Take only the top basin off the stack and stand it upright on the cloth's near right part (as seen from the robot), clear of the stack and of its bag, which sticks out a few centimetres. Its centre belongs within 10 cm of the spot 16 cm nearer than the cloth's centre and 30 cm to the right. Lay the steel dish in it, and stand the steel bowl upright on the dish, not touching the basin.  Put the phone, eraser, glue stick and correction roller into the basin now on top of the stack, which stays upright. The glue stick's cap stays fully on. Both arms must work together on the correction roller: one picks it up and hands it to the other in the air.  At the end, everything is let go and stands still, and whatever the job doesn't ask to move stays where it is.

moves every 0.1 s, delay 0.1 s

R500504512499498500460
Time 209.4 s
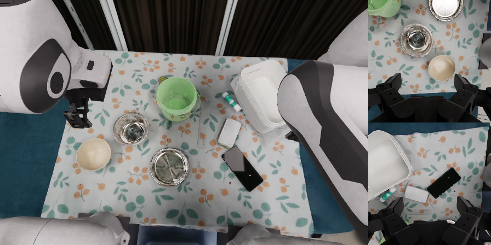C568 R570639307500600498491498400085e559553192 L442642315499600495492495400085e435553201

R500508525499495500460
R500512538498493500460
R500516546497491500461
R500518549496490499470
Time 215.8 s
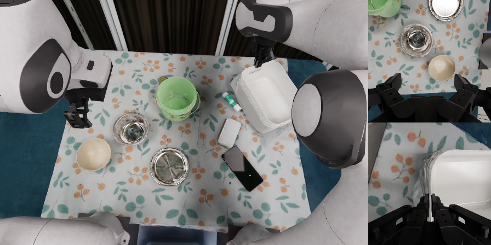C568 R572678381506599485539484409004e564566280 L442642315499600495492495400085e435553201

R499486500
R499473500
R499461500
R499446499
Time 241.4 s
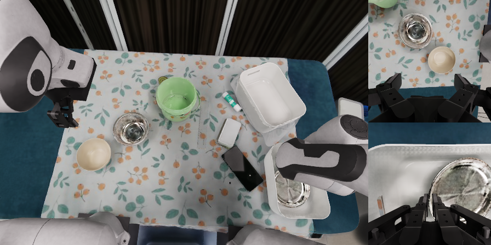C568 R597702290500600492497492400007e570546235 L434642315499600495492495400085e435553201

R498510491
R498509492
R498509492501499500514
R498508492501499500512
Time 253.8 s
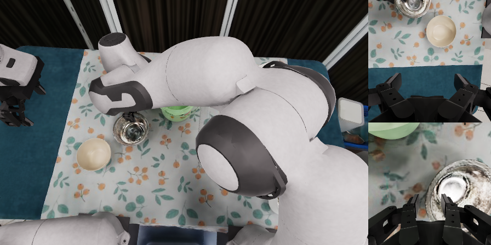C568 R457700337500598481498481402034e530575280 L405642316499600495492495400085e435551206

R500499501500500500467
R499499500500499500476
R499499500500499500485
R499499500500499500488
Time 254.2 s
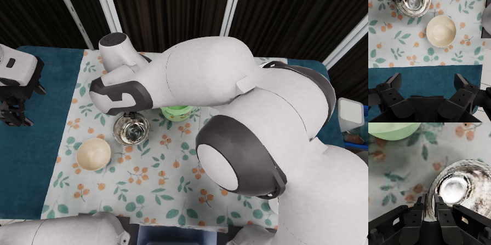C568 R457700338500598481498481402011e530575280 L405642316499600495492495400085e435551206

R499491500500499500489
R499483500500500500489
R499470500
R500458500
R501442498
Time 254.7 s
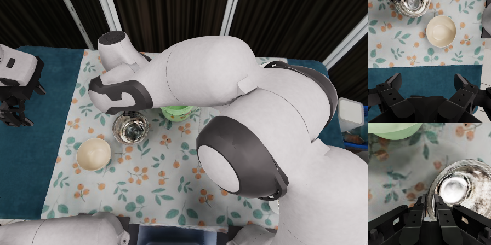C568 R457698339500598482498482402011e530573279 L405642316499600495492495400085e435551206

R501431496
R501430494
R500434492497501501490
R501455491496501501490
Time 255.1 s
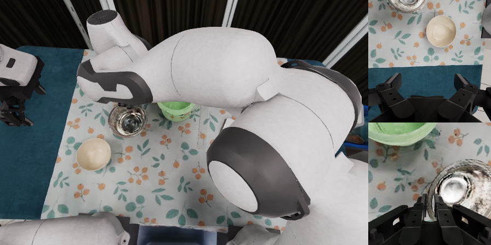C568 R457681340501599484498484401011e532568274 L405642316499600495492495400085e435551206

R501474491496501501490
R501489492496501501490
R501496492495501501490
R501497492495501501490
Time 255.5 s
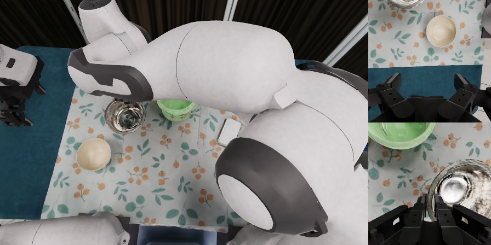C568 R457673340501599485498485401011e534564270 L405642316499600495492495400085e435551206

R500497493495501502490
R499497495497500502490
R499497497
R500498498
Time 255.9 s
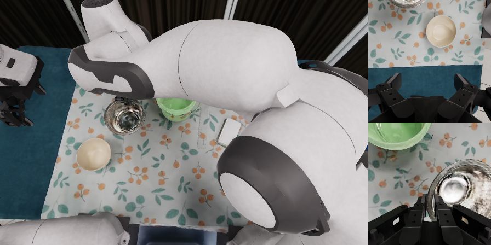C568 R457672338500598481497481402011e534564271 L405642316499600495492495400085e435551206

R500498499
hold
hold
hold
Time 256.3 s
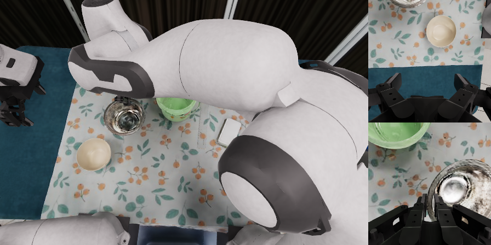C568 R457672338499598481498481402011e535564271 L405642316499600495492495400085e435551206

hold
hold
R510493497
R520488493
R534489488
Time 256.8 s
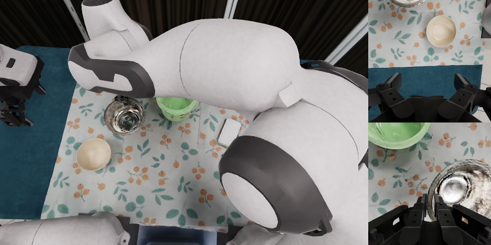C568 R457671338499598481499481402011e535564270 L405642316499600495492495400085e435551206

R544493483
R551497479
R540500482
R539502482
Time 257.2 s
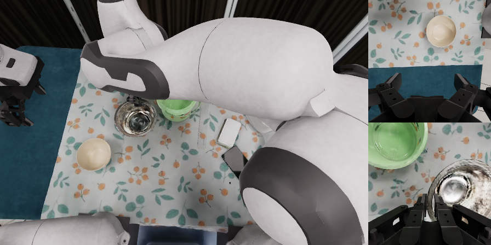C568 R468669335500598479499479402011e540559265 L405642316499600495492495400085e435551206

R540502483
R544503482
R536502486
R539501486
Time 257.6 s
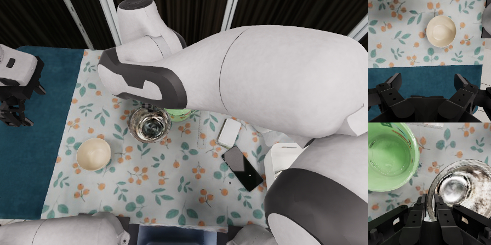C568 R479669330500598478499478402011e544554258 L405642316499600495492495400085e435551206

R541501485
R546501484
R537501487
R538501487503501501490
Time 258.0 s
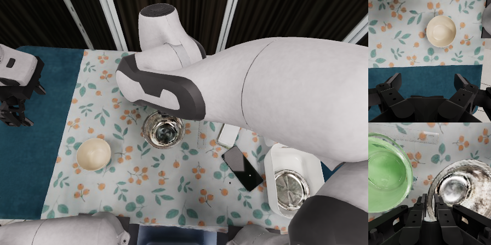C568 R490669326500598478499478402011e548551251 L405642316499600495492495400085e435551206

R539500486503501501490
R544501484503500501490
R536500488503500501490
R537500487504500501490
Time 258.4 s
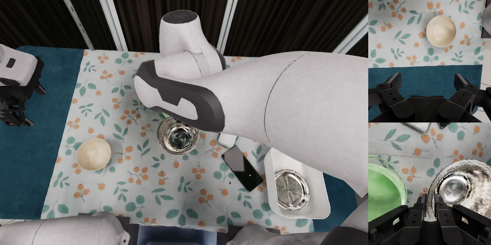C568 R501669321500597477498477403011e551548245 L405642316499600495492495400085e435551206

R539500487504501501490
R544500485504501501490
R535500488503501501490
R536499488504500501490
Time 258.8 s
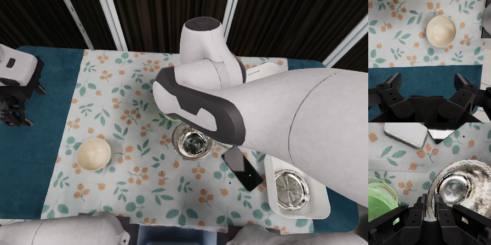C568 R512669317501597477498477403011e554547237 L405642316499600495492495400085e435551206

R538499487504500501490
R543500485504500501490
R534500489504500501490
R536500488504500501490
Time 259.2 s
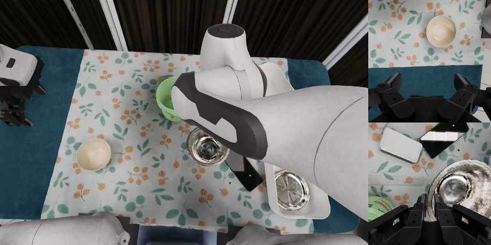C568 R523669313500597477498477403011e557546231 L405642316499600495492495400085e435551206

R538500488504500501490
R544500486504500501490
R536500490504500500490
R538499489504499500490
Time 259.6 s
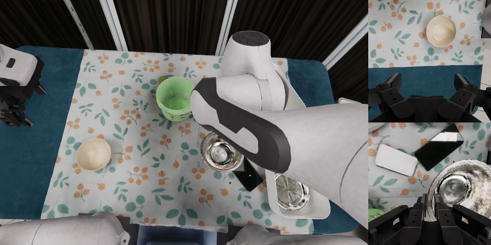C568 R533669309499597477498477403011e559545224 L405642316499600495492495400085e435551206

R541499488504499499490
R547499486504499498490
R539499489503499498490
R540499488503499498490
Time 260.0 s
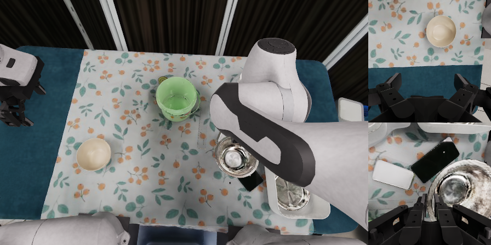C568 R544669305498597478497478403011e560546218 L405642316499600495492495400085e435551206

R541499487503498498490
R547499485503498498490
R538498487502499498490
R539498486
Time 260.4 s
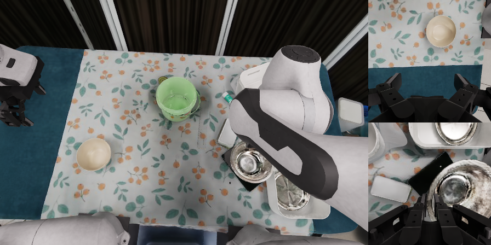C568 R555669302498598478497478402011e561546212 L405642316499600495492495400085e435551206

R541497485502499498490
R547498484502498498490
R538498487502498499490
R539498486
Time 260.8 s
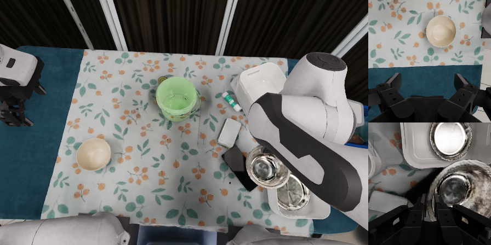C568 R566669297498598478497478402011e561547207 L405642316499600495492495400085e435551206

R540498485
R546498483502499498490
R536498487
R537500486
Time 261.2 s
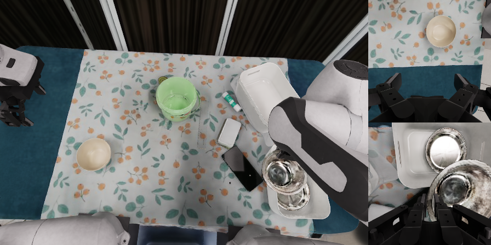C568 R577669293498598479497479402011e561548204 L405642316499600495492495400085e435551206

R539502485501498498490
R545504484501498498490
R536503487
R529516491
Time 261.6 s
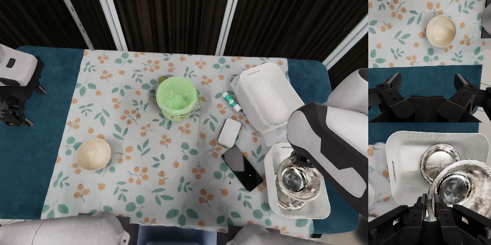C568 R588670289497598479498479402011e561549202 L405642316499600495492495400085e435551206

R522528494502499498490
R521540495502498497490
R516548497501498498490
R512549499
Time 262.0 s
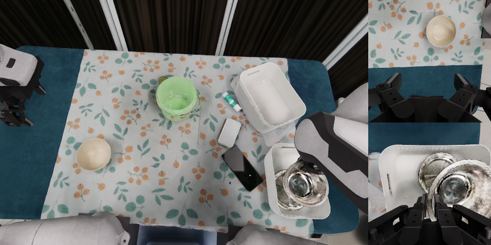C568 R594676286498598480497480402011e561548205 L405642316499600495492495400085e435551206

R509545501
R508535502
R508529503
R507524503
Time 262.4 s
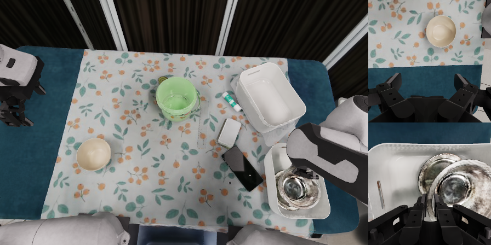C568 R594688285497598480497479402011e564546217 L405642316499600495492495400085e435551206

R507521503
R506518503
R506516503
R506514503
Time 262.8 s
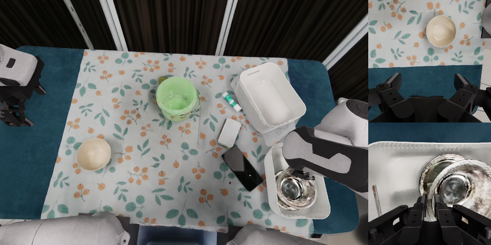C568 R595693285497598479497479402011e566545224 L405642316499600495492495400085e435551206

R506513503
R505512503
R505511503
R505509503
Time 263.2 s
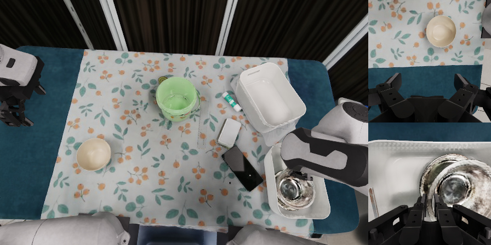C568 R595696285497598479497479402011e567546227 L405642316499600495492495400085e435551206

R505508503
R505506503
R505505503
R505504503501499498515
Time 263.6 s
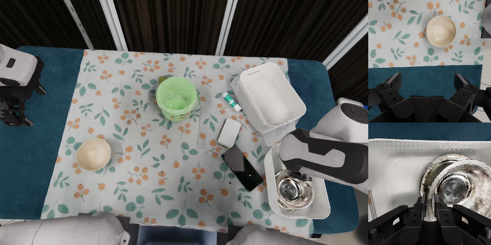C568 R595697285497598479497479402011e568546229 L405642316499600495492495400085e435551206

R505504503502499498515
R503503503501499498514
R501503502501500499507
R499502501
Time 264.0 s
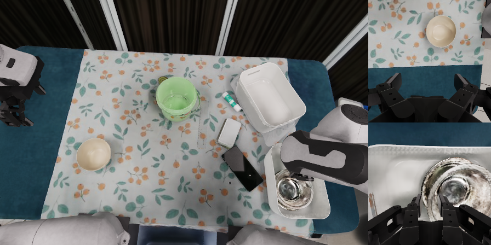C568 R597698286499598480499480402026e568546230 L405642316499600495492495400085e435551206

R498501501
hold
hold
hold
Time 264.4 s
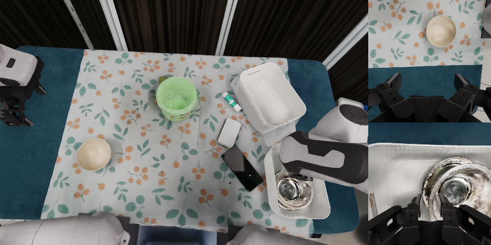C568 R596698286499598480498480402026e569546231 L405642316499600495492495400085e435551206

hold
hold
R500485499
R500471499
R491454502500505498500
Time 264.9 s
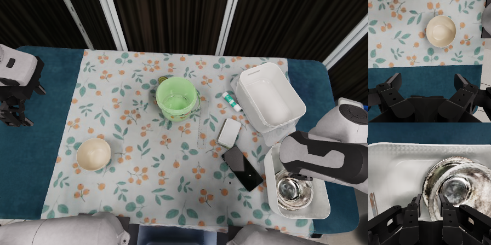C568 R596698286499598480498480402026e568546229 L405642316499600495492495400085e435551206

R482439505501510496500
R470446509502516493540
R460458511502520491540
R453475510502523491540
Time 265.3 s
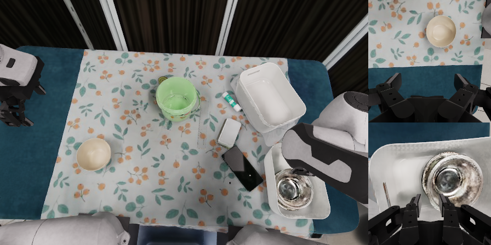C568 R592685289502598481486481403033e564546216 L405642316499600495492495400085e435551206

R450488507501524492540
R450495505500525492539
R452497505500526492531
R453497506500526492523
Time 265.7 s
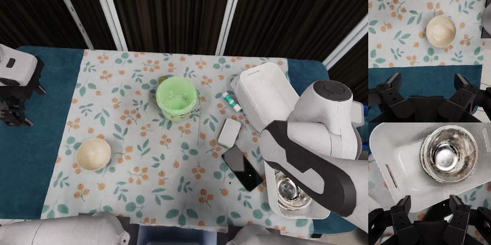C568 R579681293508598482462487409066e560547211 L405642316499600495492495400085e435551206

R453498507500526492515
R453498508500526493506
R452497511499526493500
R455502510498525493500
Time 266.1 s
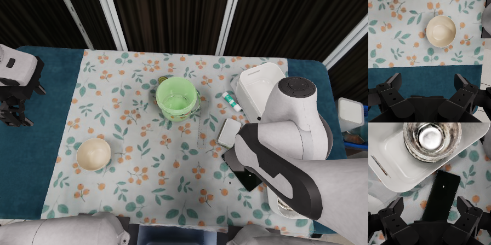C568 R566681295513598483438494422085e557546213 L405642316499600495492495400085e435551206

R460506509498522494500
R466510506497519496500
R475508504497513498500
R483510502497509500500
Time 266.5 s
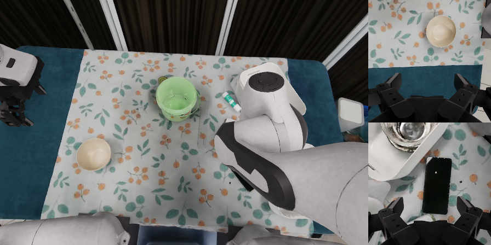C568 R557683298517597481423501436085e555546219 L405642316499600495492495400085e435551206

R488511501497505501500
R490512500498504501500
R491512500499503501500
R493511501
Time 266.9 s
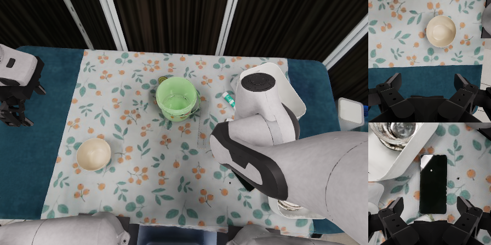C568 R554686297517596478419501441085e555546224 L405642316499600495492495400085e435551206

R494511500
R496511500499502500500
R497510499
R498507499
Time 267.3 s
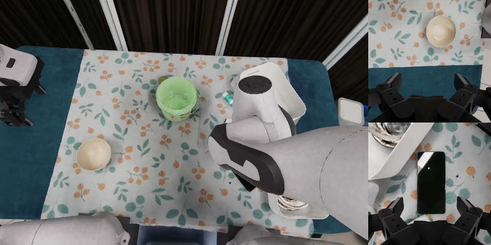C568 R553689297516596478418500442085e556546227 L405642316499600495492495400085e435551206

R499505500
R500502501
hold
hold
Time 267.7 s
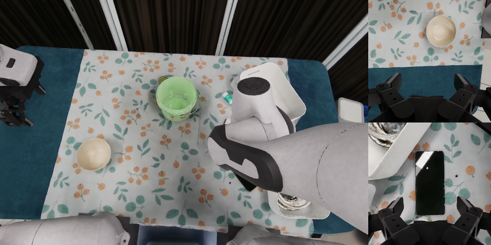C568 R553690297516596477418500443085e556546229 L405642316499600495492495400085e435551206

hold
hold
hold
hold
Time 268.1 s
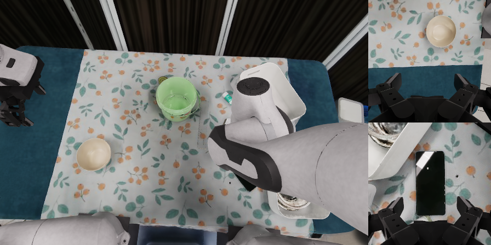C568 R553690297516596477418500443085e555546229 L405642316499600495492495400085e435551206

hold
hold
R500512498
R502524495
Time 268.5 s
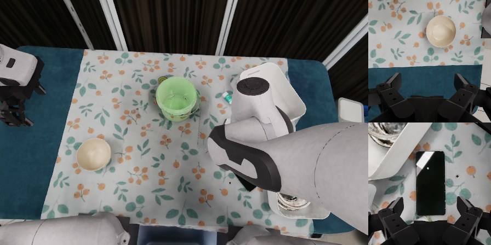C568 R553691297516596477418500443085e555546230 L405642316499600495492495400085e435551206

R505537491
R507546487
R506543485
R504537486
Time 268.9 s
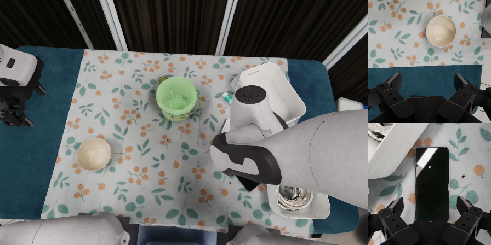C568 R554699296517596478419501442085e557547239 L405642316499600495492495400085e435551206

R503527490
R503519493
R503512495
R504508496
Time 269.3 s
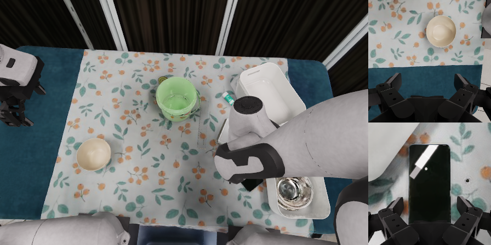C568 R555708294516596477419500442085e559549249 L405642316499600495492495400085e435551206

R504505497
R504503498
R504502498
R504502498
